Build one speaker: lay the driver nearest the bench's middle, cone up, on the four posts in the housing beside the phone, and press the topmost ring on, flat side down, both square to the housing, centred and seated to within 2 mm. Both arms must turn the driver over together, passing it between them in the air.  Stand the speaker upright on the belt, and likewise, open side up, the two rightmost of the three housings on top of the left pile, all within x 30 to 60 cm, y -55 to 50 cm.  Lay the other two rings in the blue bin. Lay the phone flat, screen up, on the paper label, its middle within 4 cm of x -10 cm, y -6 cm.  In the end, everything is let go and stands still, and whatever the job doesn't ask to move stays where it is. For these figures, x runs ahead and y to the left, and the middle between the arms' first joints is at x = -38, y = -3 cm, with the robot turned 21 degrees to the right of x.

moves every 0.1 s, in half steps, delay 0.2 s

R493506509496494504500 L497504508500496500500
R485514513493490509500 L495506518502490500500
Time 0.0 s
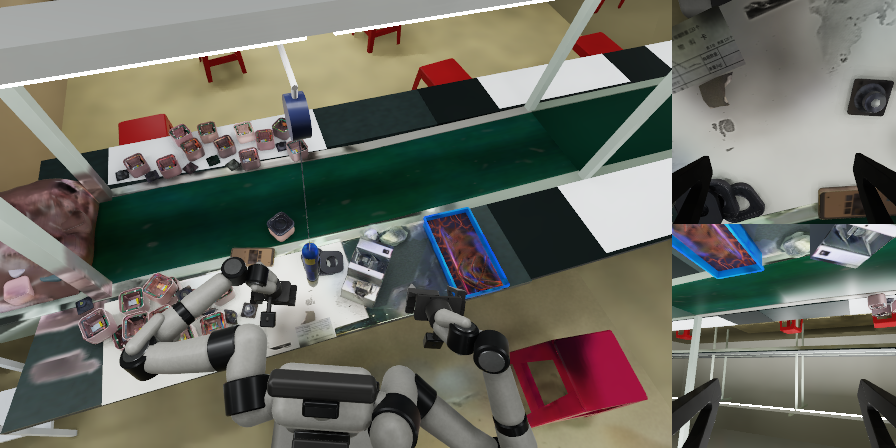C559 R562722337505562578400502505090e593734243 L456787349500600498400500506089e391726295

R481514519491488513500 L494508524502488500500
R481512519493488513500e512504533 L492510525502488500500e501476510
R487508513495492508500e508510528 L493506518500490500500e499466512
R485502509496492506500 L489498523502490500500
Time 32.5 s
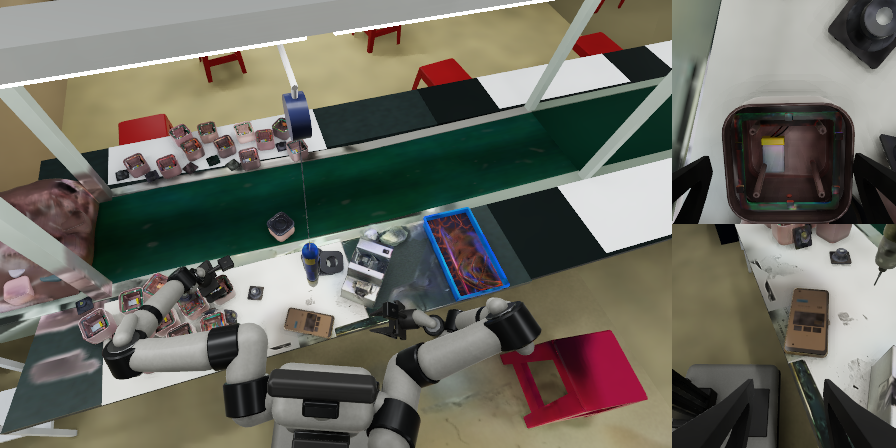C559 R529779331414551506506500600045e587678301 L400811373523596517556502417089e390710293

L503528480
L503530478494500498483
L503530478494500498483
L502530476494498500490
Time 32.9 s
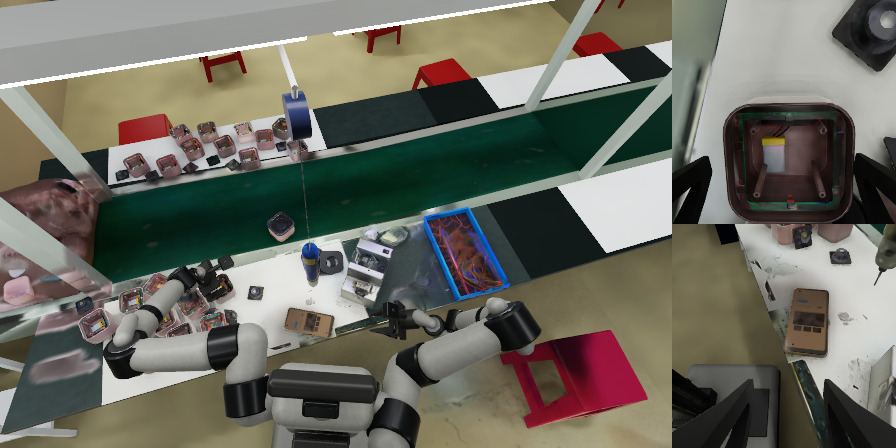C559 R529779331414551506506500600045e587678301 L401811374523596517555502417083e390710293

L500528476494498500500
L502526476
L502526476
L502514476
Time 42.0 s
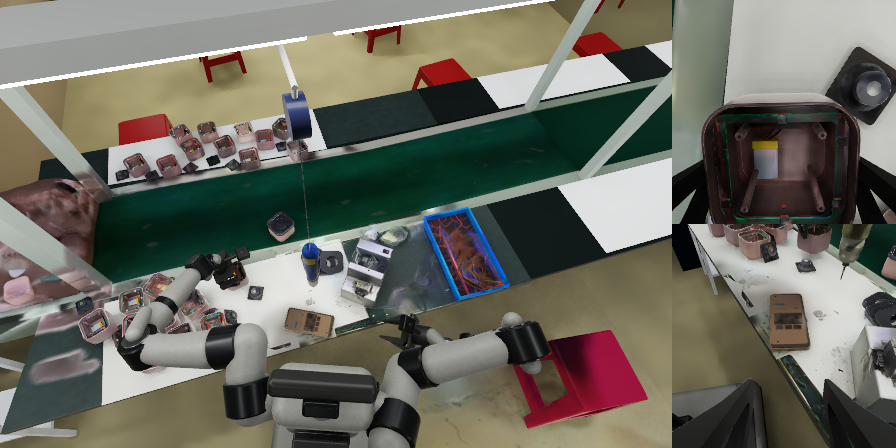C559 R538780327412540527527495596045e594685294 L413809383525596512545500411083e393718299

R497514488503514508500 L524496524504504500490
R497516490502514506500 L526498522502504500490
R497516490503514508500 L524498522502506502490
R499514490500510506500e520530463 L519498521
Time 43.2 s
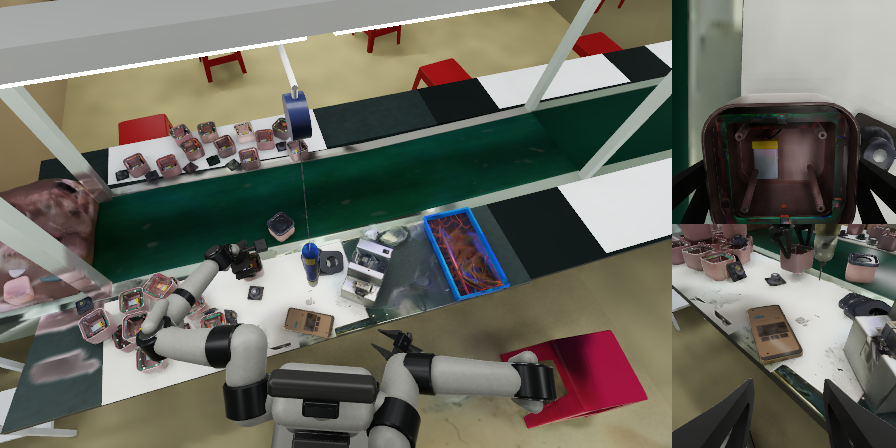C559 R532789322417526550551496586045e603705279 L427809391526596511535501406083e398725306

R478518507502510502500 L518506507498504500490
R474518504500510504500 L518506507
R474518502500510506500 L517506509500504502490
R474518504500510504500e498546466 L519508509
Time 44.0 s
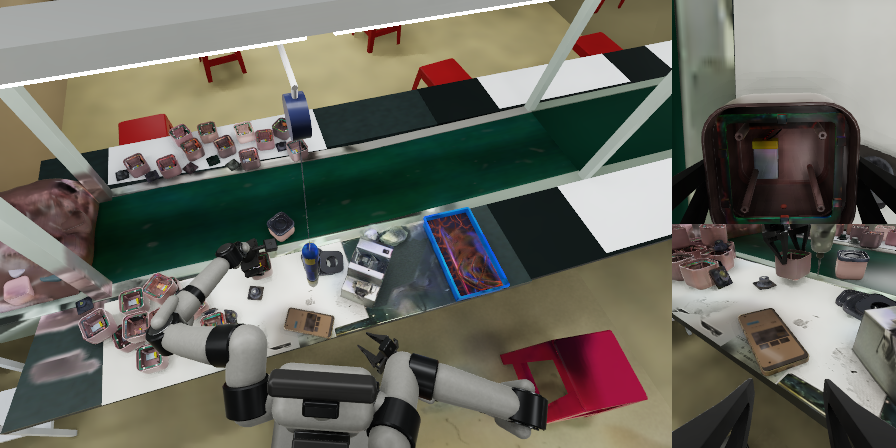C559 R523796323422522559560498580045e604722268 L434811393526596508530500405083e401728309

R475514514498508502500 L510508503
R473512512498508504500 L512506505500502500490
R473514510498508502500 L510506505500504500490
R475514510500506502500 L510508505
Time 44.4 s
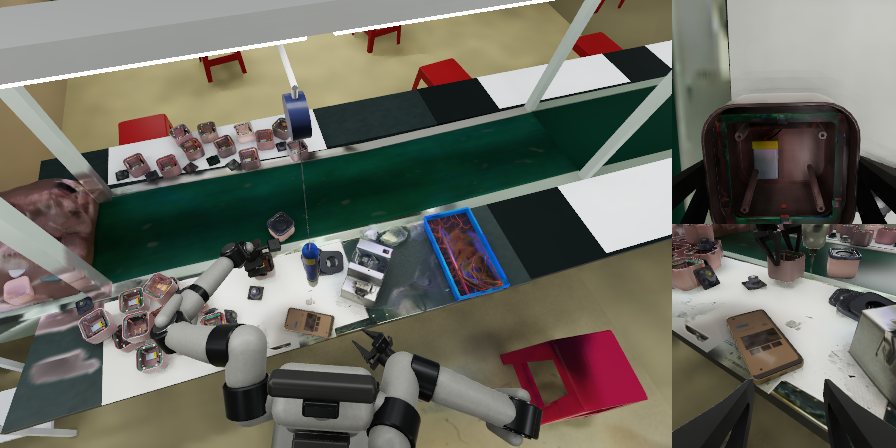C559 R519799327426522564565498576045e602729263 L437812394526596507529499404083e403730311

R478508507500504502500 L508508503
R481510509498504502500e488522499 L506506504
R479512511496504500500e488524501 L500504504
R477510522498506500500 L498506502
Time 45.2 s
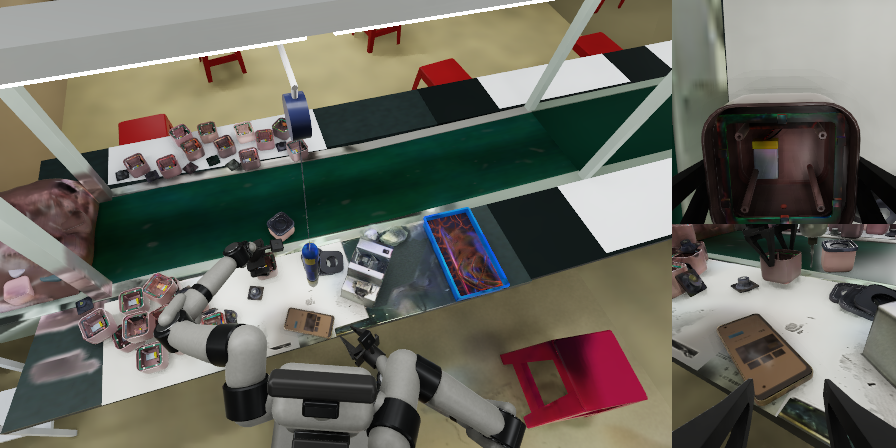C559 R510803331430523568570502571045e597741259 L438814394525597506528499404083e404731311

R481510511 L500508500
R479508511498502502500 L500508500
R477512512496502500500 L500508502
R471508514494502502500 L500508502
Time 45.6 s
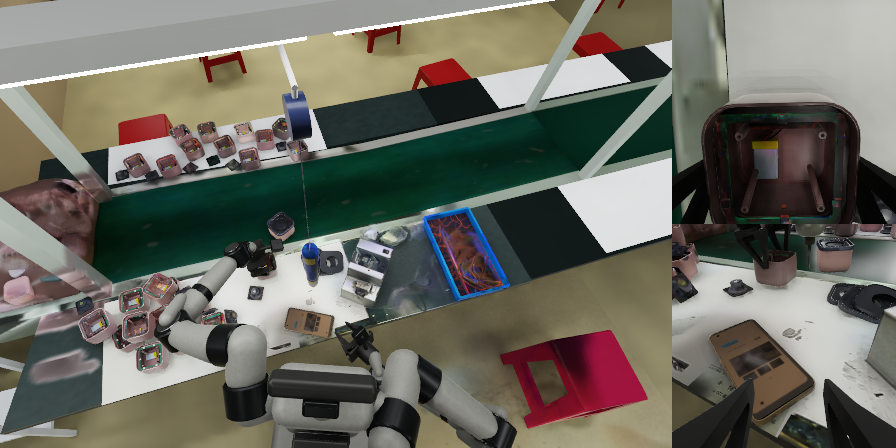C559 R507804335433523570573504569045e594747257 L438814394525597506528499404083e404731312

R473508514 L500506502
R473508516496500500500 L500506502
R473510514494500500500 L500506502
R473506514496500502500 L500506502
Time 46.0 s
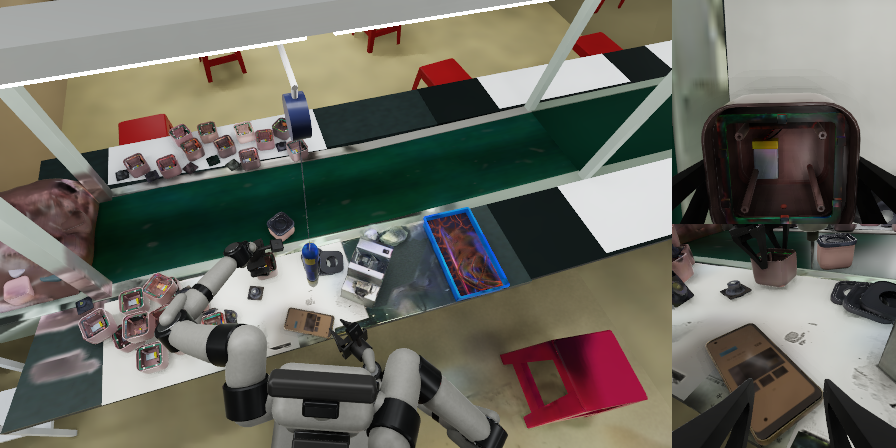C559 R502806338434525571574507567045e590752257 L438814395525597506528499404083e405731312

R477508512496502500500 L500504500
R475508512496500500500 L500504498500500500514
R473508514496500500500 L500502500500500500508
R473506516496498500500 L500500500500500500506
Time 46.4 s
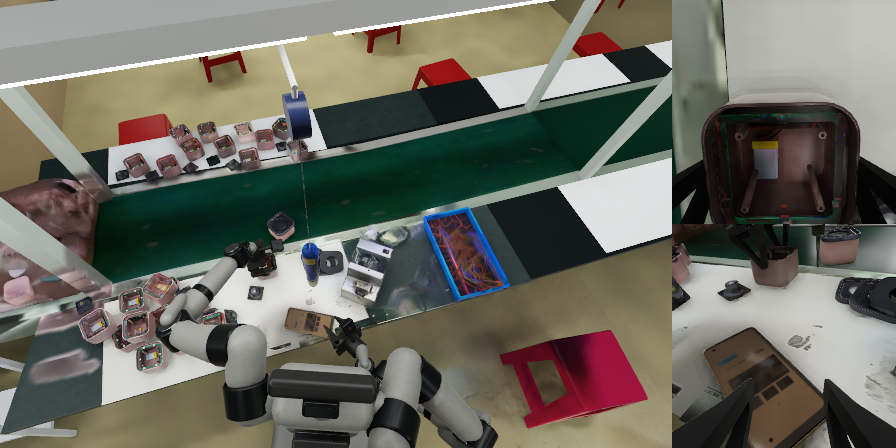C559 R497807340434526571575509566045e587757257 L438815395525597506528499404083e405732312

R471506512
R471506514496498500500e471528492
R471508512e469528490
R473504514496500502500
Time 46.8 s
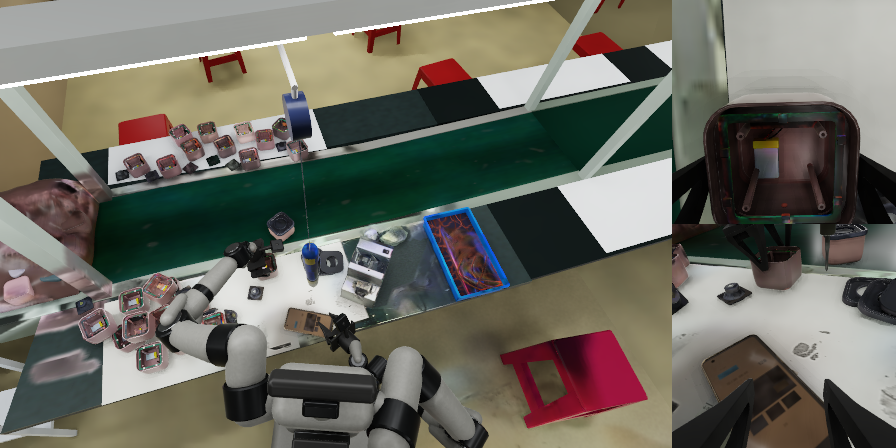C559 R491809344434529569574511566045e582762257 L438815395525597506528499404088e405732312

R475504510494498502500
R474510508494498500500 L500494502
R470508508496498498500 L502486502
R469504512496496498500 L502482504502500500500
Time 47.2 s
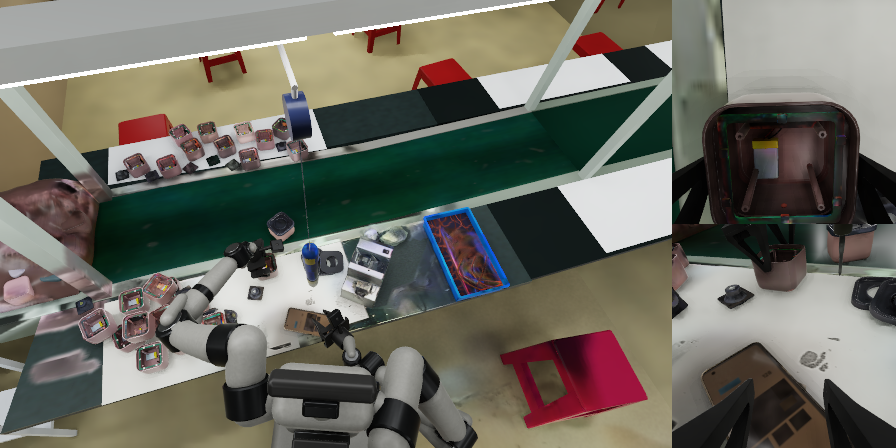C559 R488809346434529569574513566045e577766257 L438815395525597506528499404088e405732312

R471502514 L504478506
R471502514496496500500e468522500 L500478504
R469506510494496500500e466522498 L498476506
R471504514 L502474506502500500500
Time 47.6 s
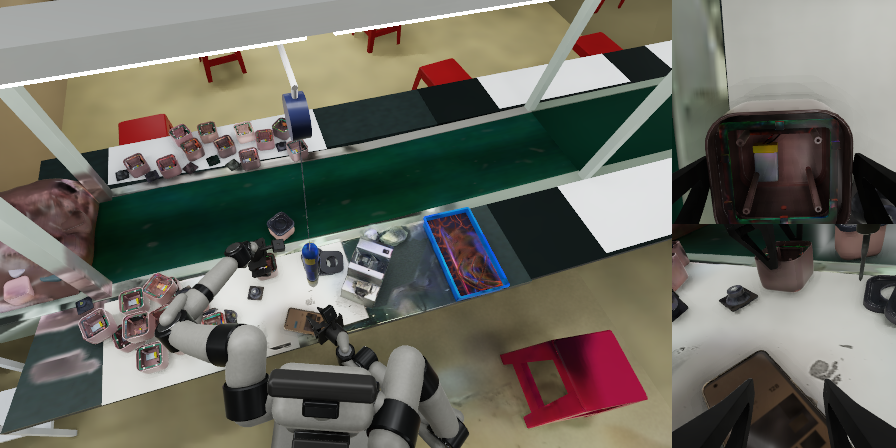C559 R482810349433532567573514567045e573769259 L440813395526596507527500404088e404731312

R475506510496498498500 L502478504
R472508506496496496500 L506480506502500498500
R471502510496496498500 L513480511504502496500
R471502512496496498500 L517480513506502494500
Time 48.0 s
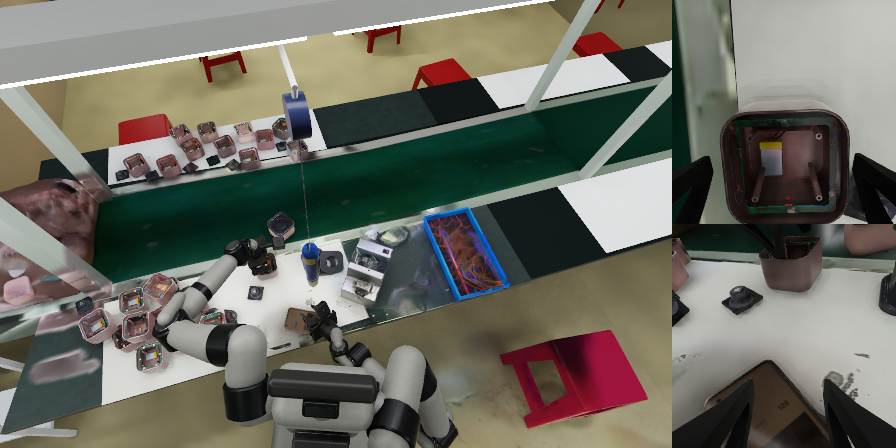C559 R477811351432535565573516567045e567773260 L440810396526596508526501403088e404730312

R469502512496494498500 L519476517508502493500
R469502510498494498500e468516508 L521476517508504493500
R469502512498496496500e466516506 L521478515506504496500
R471504512496496498500 L519478517508502495500
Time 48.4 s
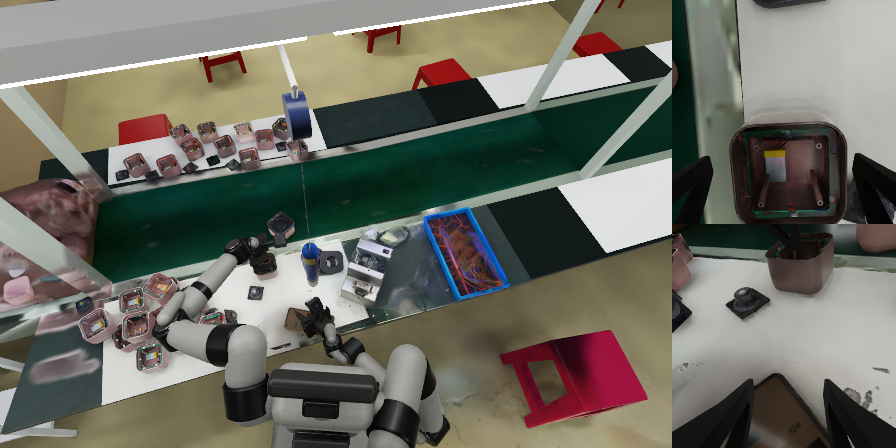C559 R471811354431537562571516569045e563775263 L443807397529595509524502403088e404729312

R474508508496496498500 L519478517508502495500
R472506506496496496500 L523476516508504493500
R469500510496496494500 L525478514508504493500
R471500514498496494500 L527474514509504491500
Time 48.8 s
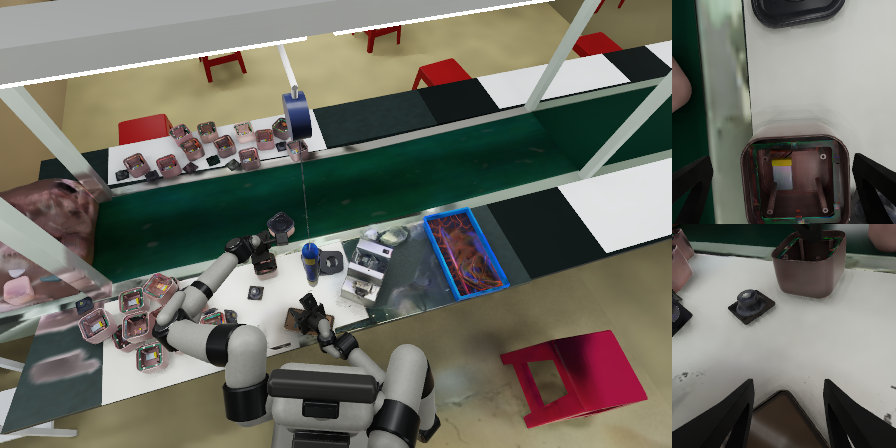C559 R466812356431540560570517569045e558777266 L446805398531594511523504403088e404729312

R473500514498494494500 L527476514509504491500
R473504512496494494500 L523478513508504493500
R469502512498496494500 L523482511508504493500
R469500512498494496500 L527480510507506491500
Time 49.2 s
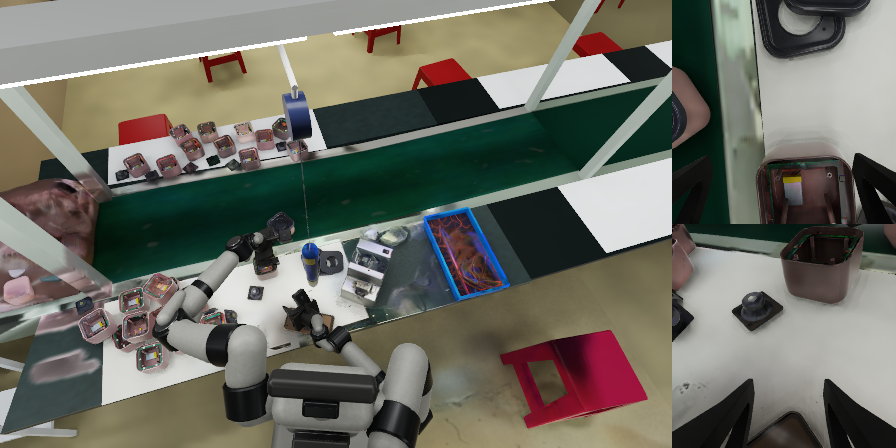C559 R461812358431543558569516571045e554778270 L450801401535592515520508402088e404729312

R473500510498496496500 L525480510508504493500
R475500512498496494500e473504518 L524480506508504493479
R471500510495494492500 L526480504507506491479
R469498510495494492500 L526478502507506491488
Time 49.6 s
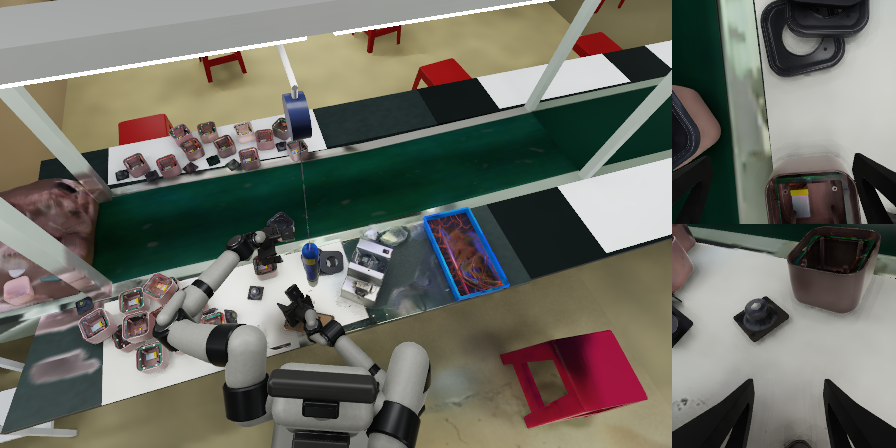C559 R456812361431547555568515572045e550778275 L454798402539590518517512402084e404730312

R469496512497494492500 L524478502507506491500
R469498512497494492500 L526478502507506491500
R471500512497494492500 L520480505508504493500
R471498512497494492500 L520480503508504493500
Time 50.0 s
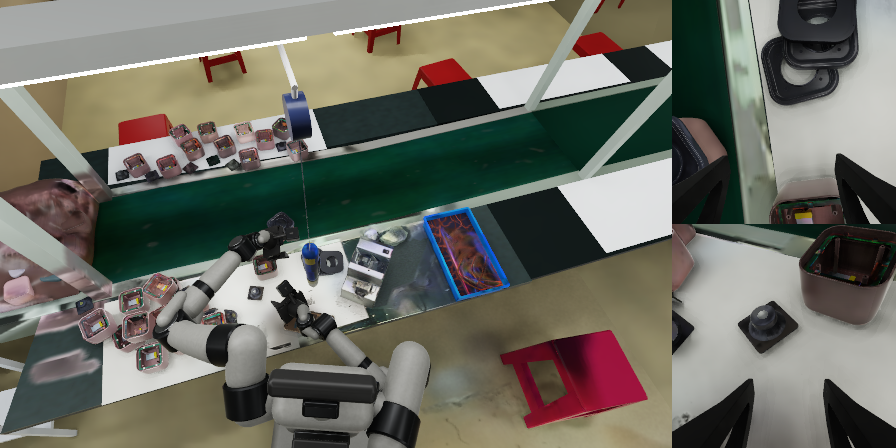C559 R451812363432552551566514574045e545778279 L460795402546587520513515402066e404730312

R478498507498496494500 L514484503506504494500
R478496507498496494500 L504490504
R476498508497494490500 L498496502
R471496510497492488500 L498496502
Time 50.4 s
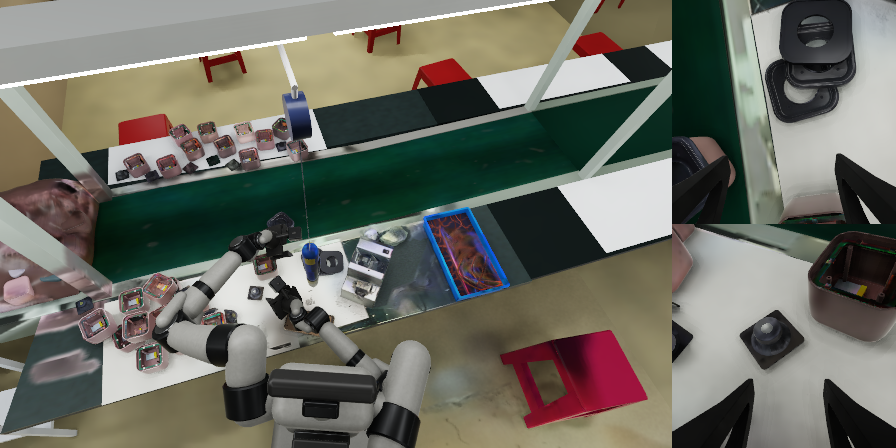C559 R446812365433556549565512575045e540777285 L464792402549584521510518402066e403731311

R471490514497494488500 L498496502
R473492512497494490500 L498496502
R475494510497494490500 L498496502
R480498507497496492500 L498496502
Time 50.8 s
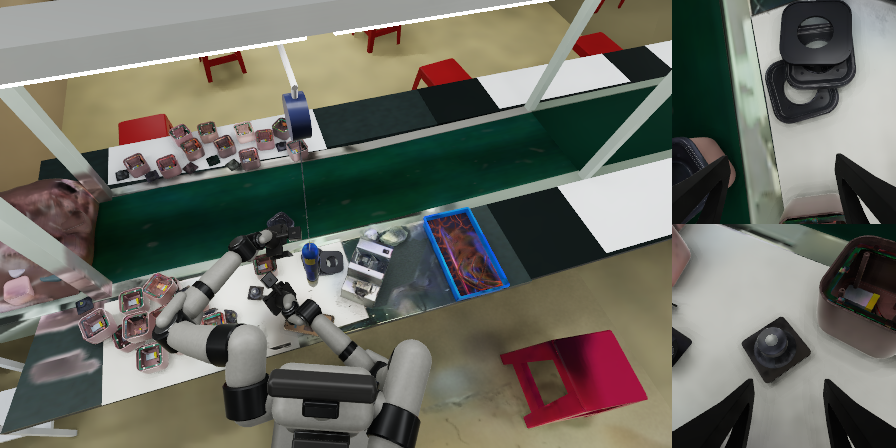C559 R441811368436562545563509578045e535775291 L463792402550584521511518402066e403731311

R480494505499496492500
R482496503499494492500
R482496505499494490500
R486496507497496490500
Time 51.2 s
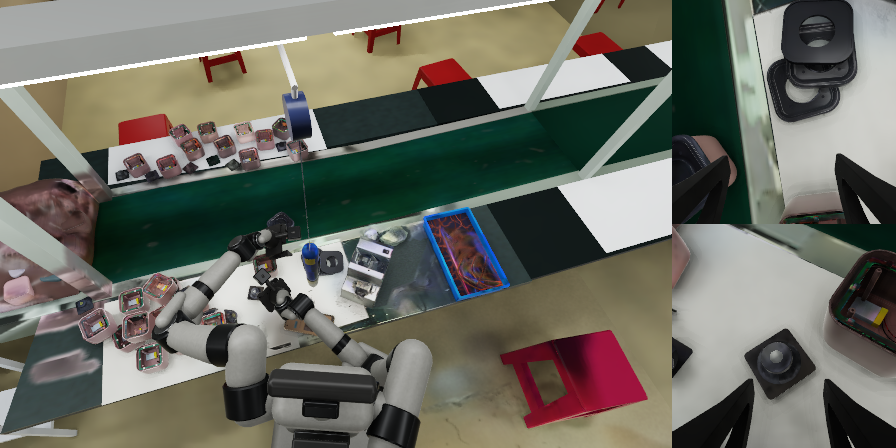C559 R438811369438566543561507579045e531773295 L463792403550584522511518402066e403730311

R484496505497496492500
R486496505500496494500
R488498503500496494500
R488500501498496494500
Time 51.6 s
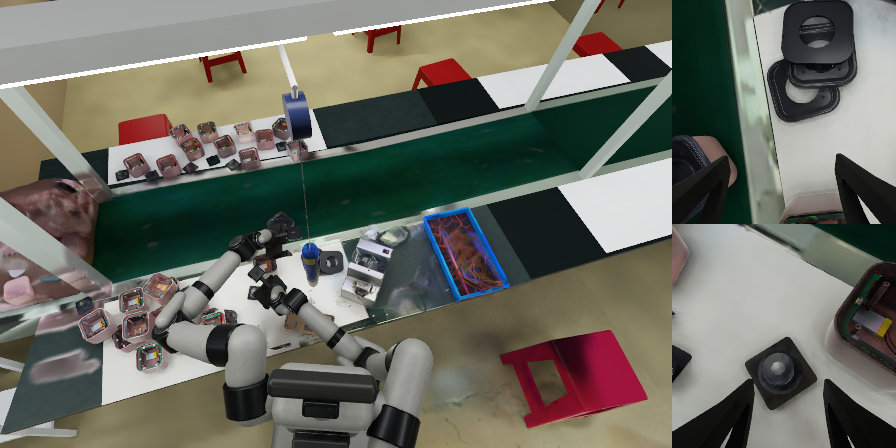C559 R435810371441570541560504580045e527771299 L463792403550584522511519402066e403730311

R490500501498496494500
R492498501
R492502501500498496500
R492508499500498494500
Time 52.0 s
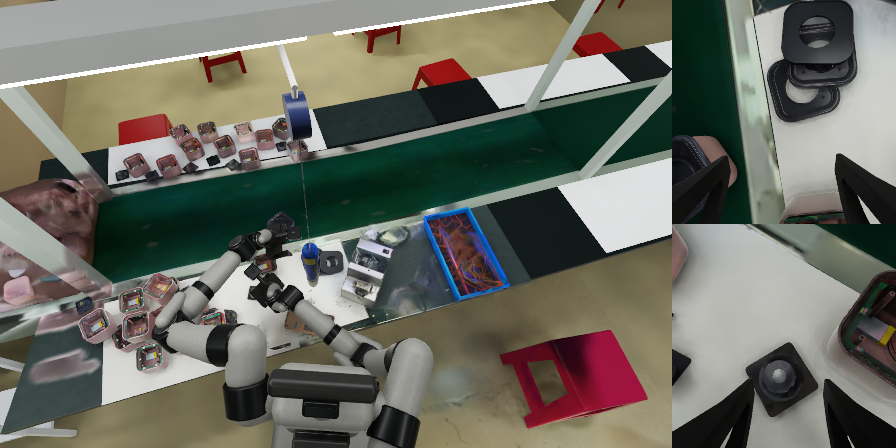C559 R433810371443572539559503581045e525769301 L463792403550584522511519402066e403730311

R492508499499496492500
R490504503499496492500
R490504505499498492500
R490504501498498494500
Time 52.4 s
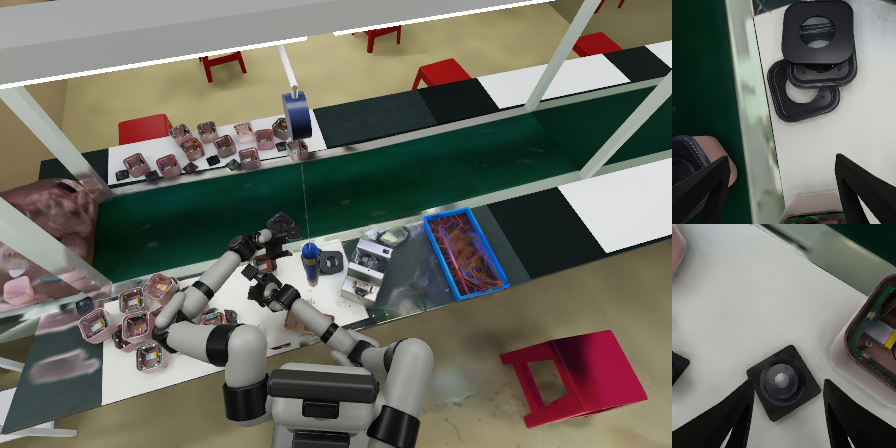C559 R432811372445574538558501582045e523768303 L463792403550584522511519402066e403730311

R492506501498498494500
R496504500
hold
hold
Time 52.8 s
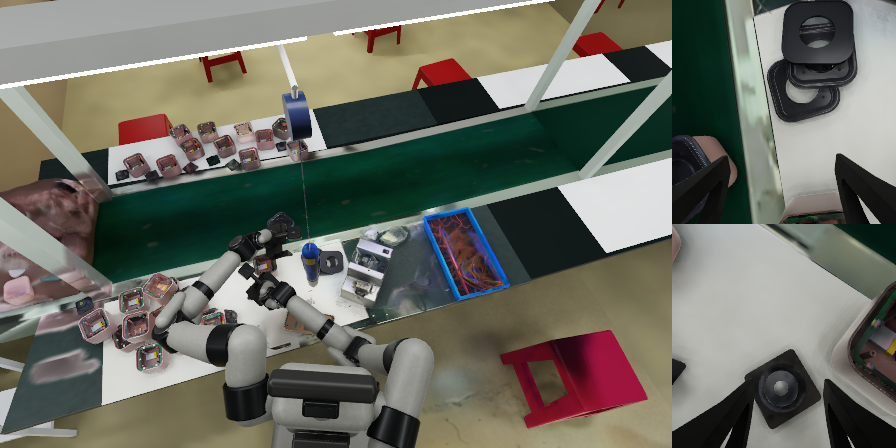C559 R431812373447576537557500582045e521766305 L463792403550584522511519402066e403730311

hold
hold
R498514494
R495524492
R495532488500498500500
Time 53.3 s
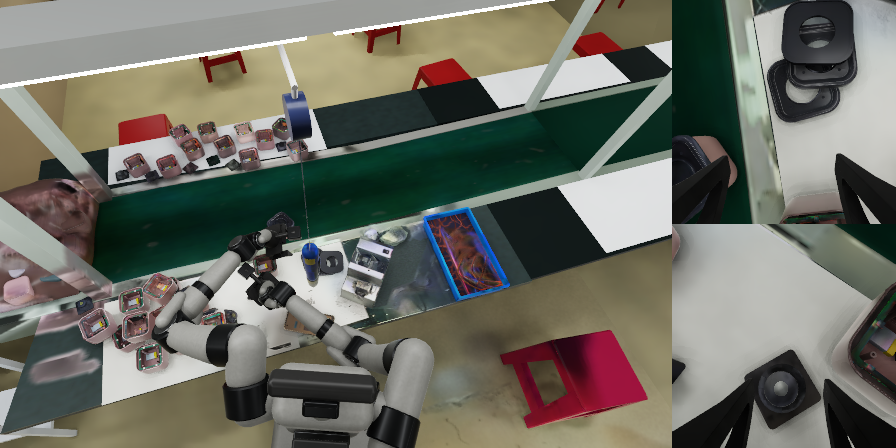C559 R430812372448577537557500582045e520766305 L463792403550584522511519402066e403730311

R493522492
R495522492
R498524496
R498522496
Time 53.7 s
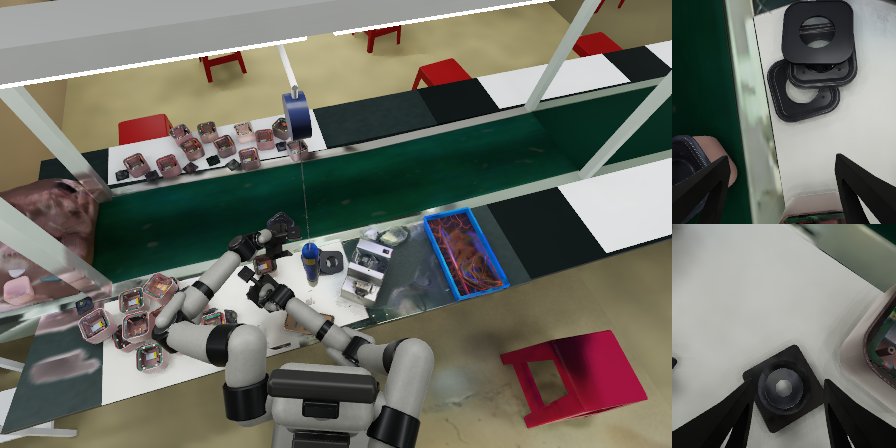C559 R430816372448577537556498583045e520766305 L463792403550584522511519402066e403730311

R498516498
R496506500
R496502500
R498500500500500502470
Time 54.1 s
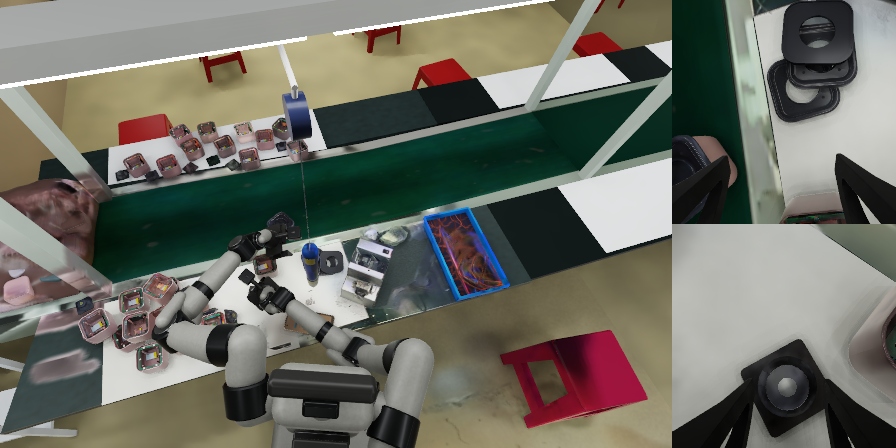C559 R430820371448578536556498583045e520766305 L463792403550584522511519402066e403730311

R498502500500500502470
R500502500500500502482
R500502498500500500486
R500500500500502500486
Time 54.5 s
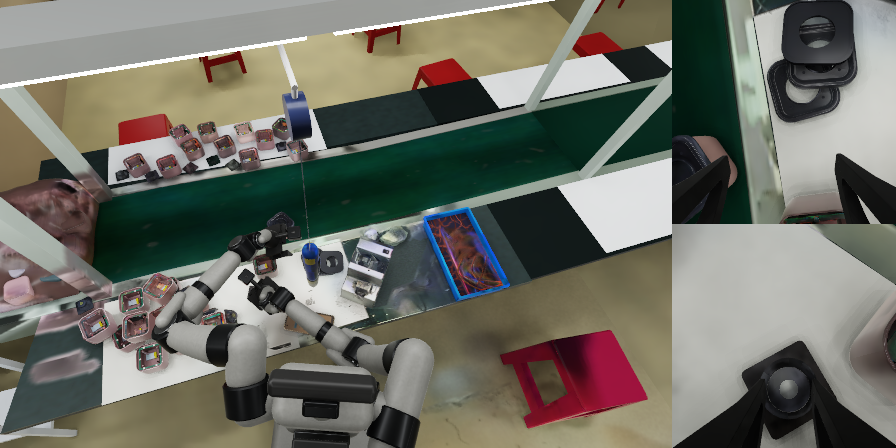C559 R430820371448577536555498583030e520766305 L463792403550584522511519402066e403730311

R500500500500502500486
R504490500498500502490
R506478500
R506468502500500504490
R506470498
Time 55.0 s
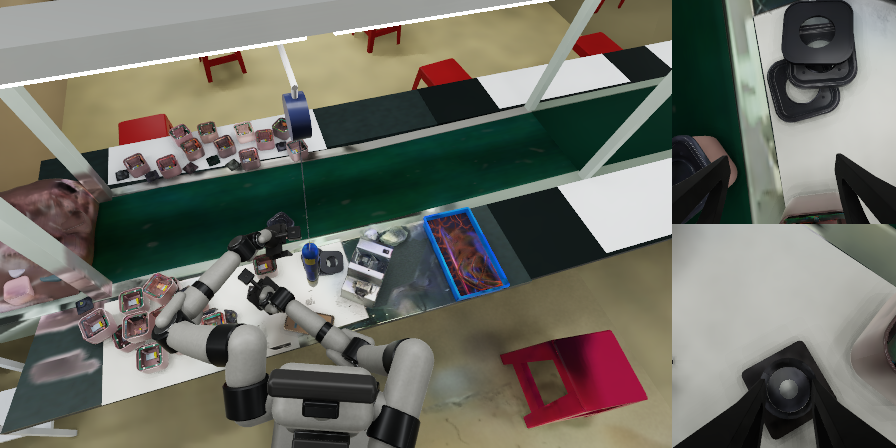C559 R429818371447576536556499583030e520766304 L463792403550584522511519402066e403730311

R506480496498500502490
R503484488495500512490
R501484478492500525490
R503492484493500518490
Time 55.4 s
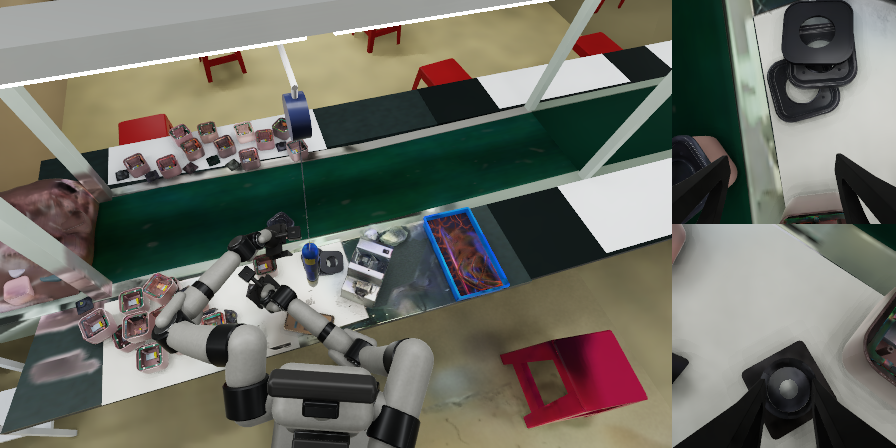C559 R430813371444575536556502583030e522767303 L463792403550584522511519402066e403730311

R502502476491500521490
R500494472490502529490
R503496478492502525490
R506502476491500523490
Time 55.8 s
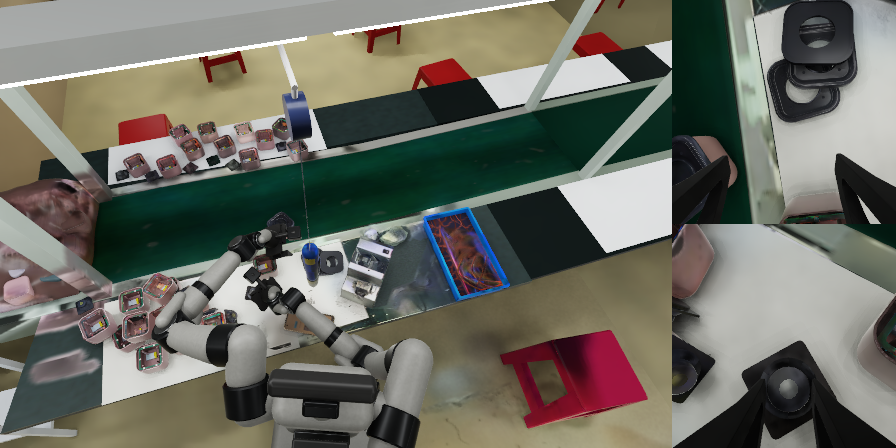C559 R430811367433567533555514582030e527771299 L463792403550584522511519402066e403730311

R508492475490500529490
R509492477492502525490
R511498477491502519490 L499500488495502492500
R509492477493500520490 L498500476491502485500
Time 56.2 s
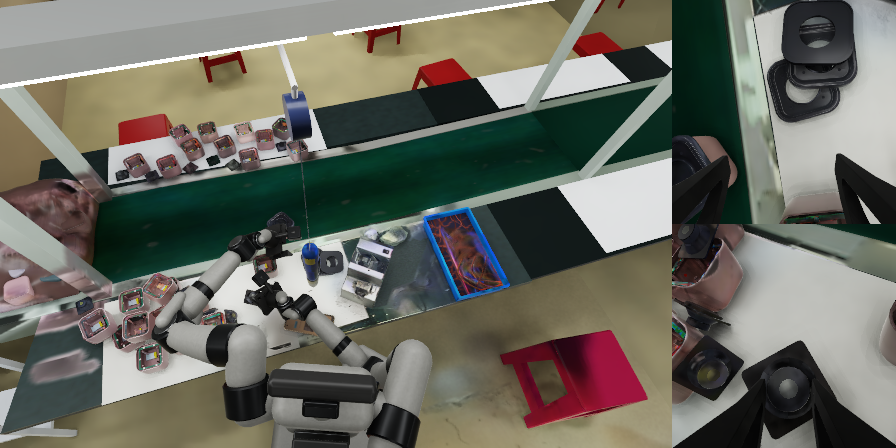C559 R432810362422555530552530580030e532775291 L463792403550584522511519402066e403730310

R513488481493502522490 L494502468489504483500
R511494481493502518490 L494508470491504487500
R511494479493502518490 L496506468491504485500
R513488479493500520490 L498500466491504483500
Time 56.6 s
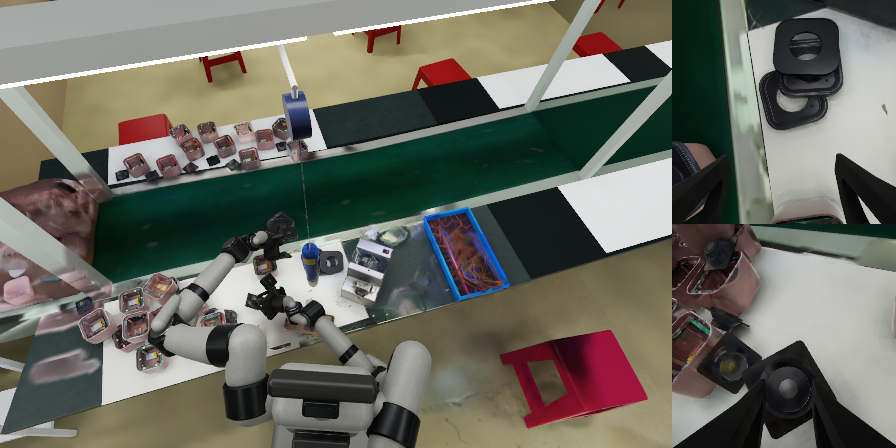C559 R434809359416546528548539579030e535777286 L463791400558579518511514402066e401730309

R517490479493502522490 L494502464489504483500
R515494481493502518490e512510463 L494504468491504485500
R515492477493500518490 L494502468491502485500
R515486477495500520490 L494502466491502483500
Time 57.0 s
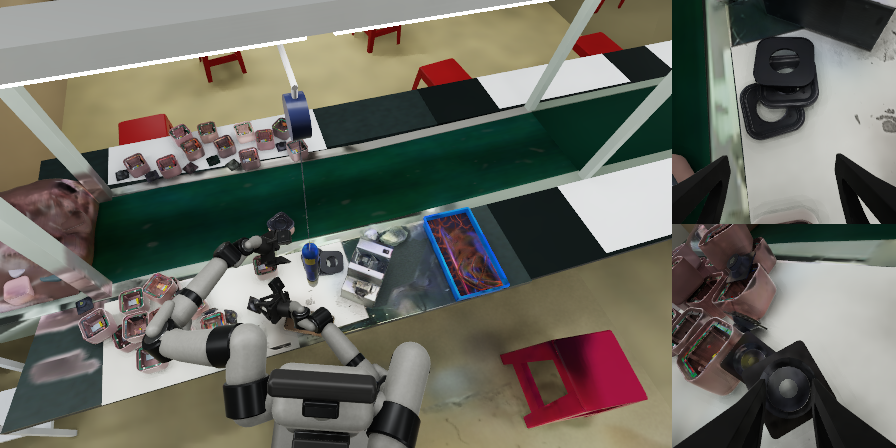C559 R436808356411536528543548576030e539779280 L463790394568572513510508401066e399730305

R518486477495502520490 L494500466491504483500
R516490477493502518490 L494502468491504485500
R516488477493502518490 L494502468491502485500
R519486481495502520490 L492500468491502485500
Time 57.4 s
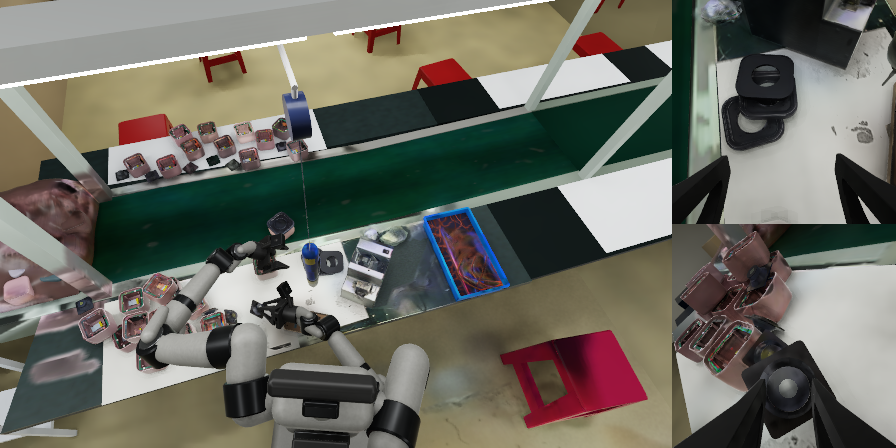C559 R440806351407525527537556574030e541780273 L462789389576564508509502400066e396730302

R521486479495502520490 L492502466491502485500
R520490477493502518490 L494500468491502485500
R511490483495500512490 L494502476493502490500
R513490487497500512490 L497500478495502488500
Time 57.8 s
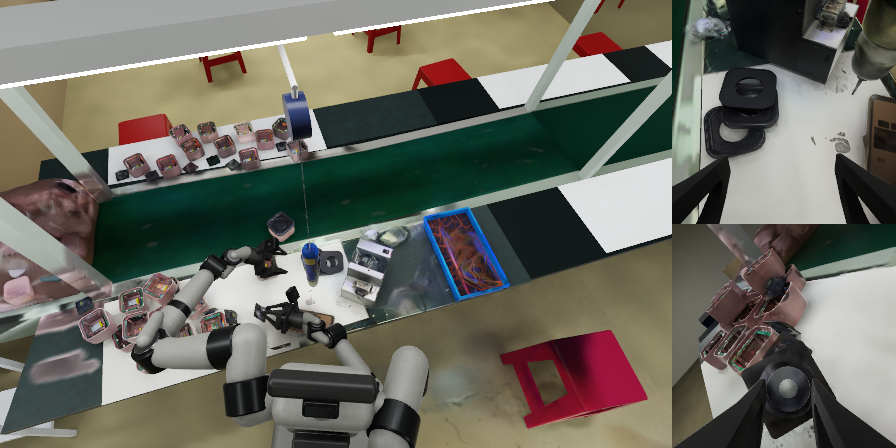C559 R444804347405512528529564571030e544781266 L461788383584554505508495400066e395729299

R519484491497502518490 L496496474495502484500
R525486486495504520490 L494500468493502484500
R523488480495502518490 L492502468491500485500
R517486485497502514490 L494500476493500488500
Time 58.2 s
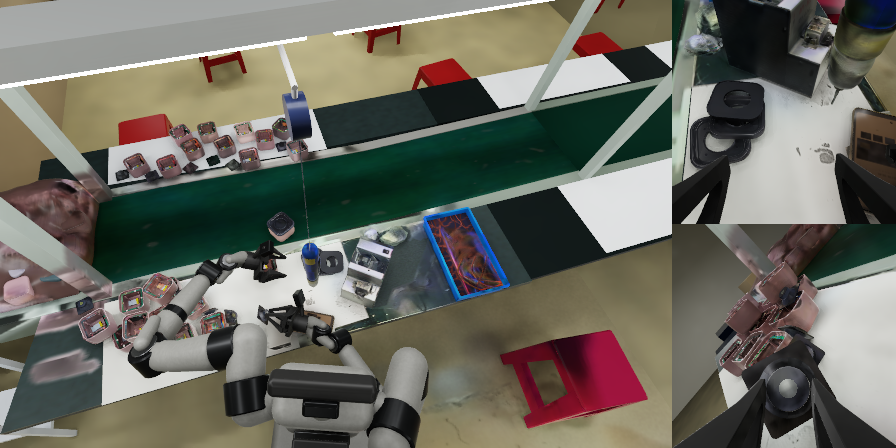C559 R448802345404503529523569569030e546781262 L461787378589546503507492401066e393729296

R520488495497502512490 L497500478495502490500
R524484498497504514490 L498498476495502488500
R530484498499504516490 L498498472493500486500
R528484496499504516490 L496500472493500486500
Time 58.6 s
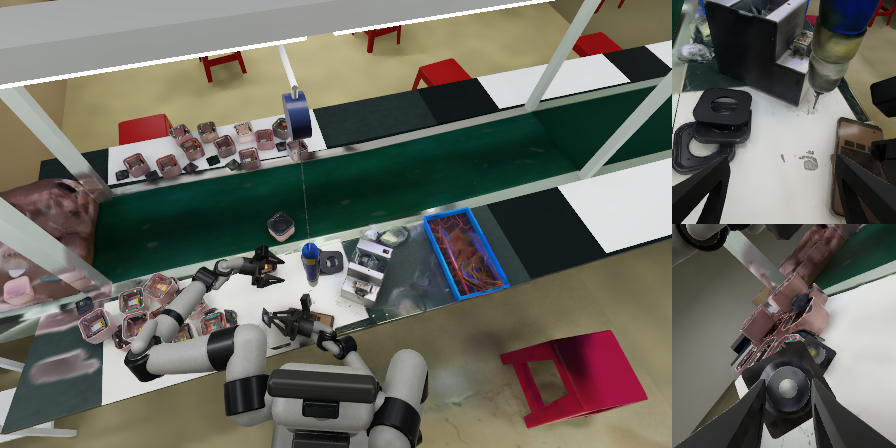C559 R451800343405496530518572567030e547780258 L460786375592539502507489401066e392729294

R528486496497504516490 L498500472495502486500
R518488499499502512490 L499502478495502490500
R518490501499502510490 L499506480495500492500
R522486507499504510490 L499504478495500490500
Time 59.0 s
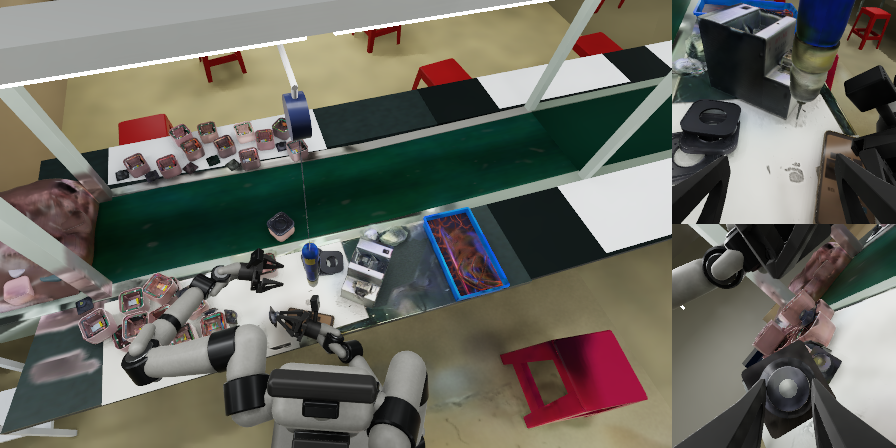C559 R456798343406487533513574566030e549780254 L460785371595530501506485401066e392728293

R529486508501504510490 L500504476495500488500
R527484508501504512490 L502504474493502488500
R527486508501504512490 L502504474493502488500
R527484508501504512490 L502506472493500488500
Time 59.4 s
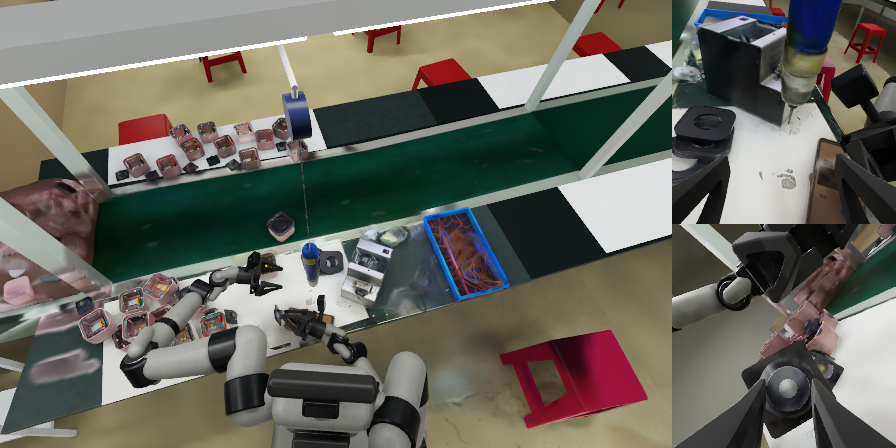C559 R461796344408481535510575565030e550780253 L459785369597524502506484402066e391728291

R524486506499504512490 L502508474495500490500
R525484508501504510490 L502510472493502492500
R525486510501504510490 L504508474493502490500
R527484512503504510490 L504508474493500490500
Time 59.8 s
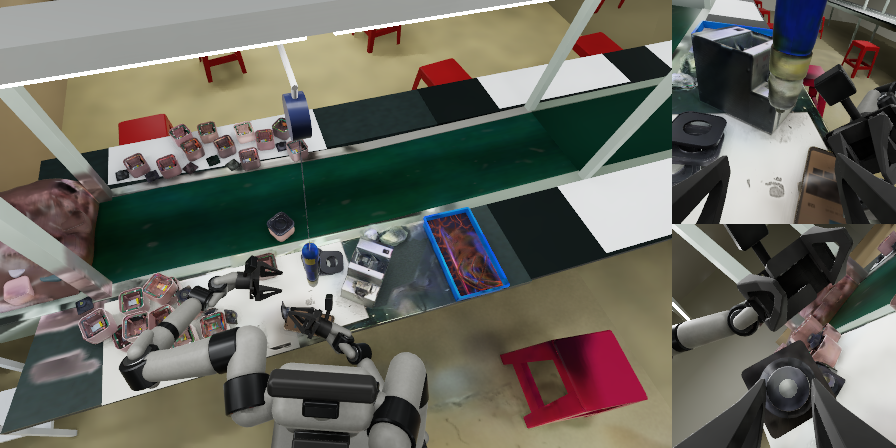C559 R466794345411475538506576564030e550779251 L459785365599516502506481402066e391729290

R527486512503504510490 L504510472493500490500
R527486510501504510490 L504512472493500492500
R527488512501504510490e493502492 L504510474493500490500
R527488510501504510490e493502492 L506508472493500490500
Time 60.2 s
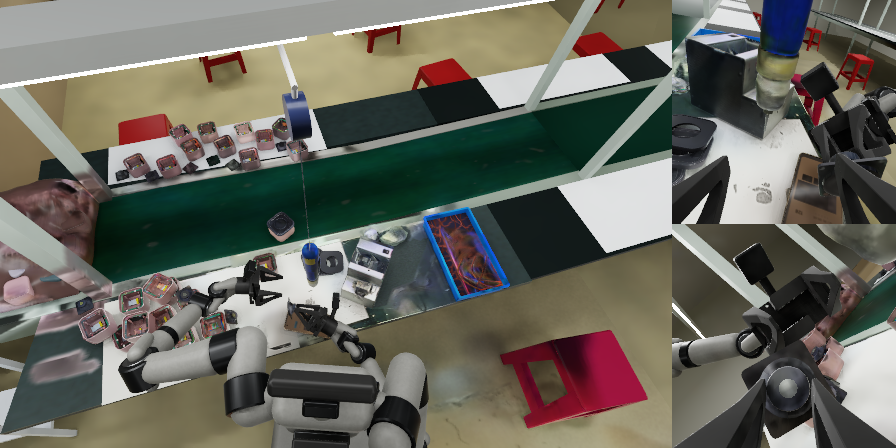C559 R471792348414469540503576565030e551779251 L460785362599511503506478403066e391729289

R525486510501504510490 L504510472493502490500
R513486507500502506490 L506512472493502490500
R504490504 L508512473493500490500
R500492502 L510516471493498492500
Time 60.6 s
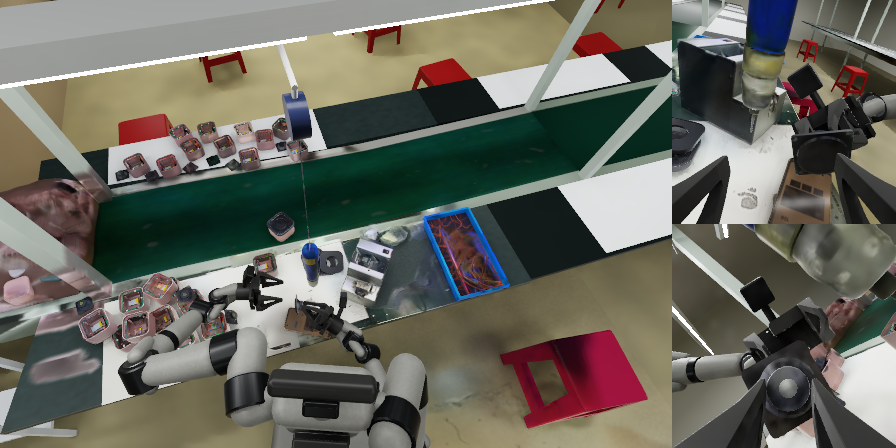C559 R476791350416465542502575566030e551779250 L460786358600505503505475403066e390730287

R498496502 L510514473493498492500
R498496502 L510510475493500492500
R498496500 L509510477493500492500
L509510479496500494500
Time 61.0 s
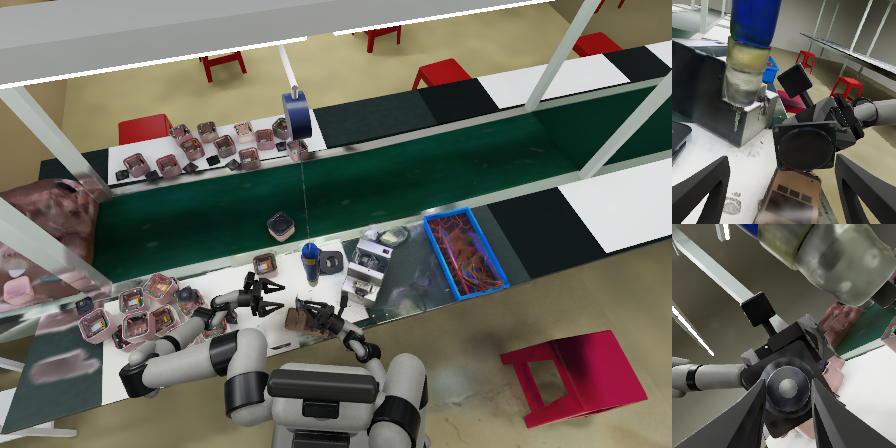C559 R477791350417465542502575566029e551779250 L462788354600500504504472404066e391731286

L507508485
L509506489496500496500
L511504489
L515506487
